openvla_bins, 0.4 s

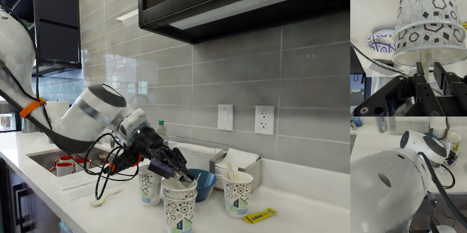R 30 154 500, 73 60 -31, 44 -8 89, 17. Camera 350, -1 -100 -9

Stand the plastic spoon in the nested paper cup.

106 92 135 129 128 127 176
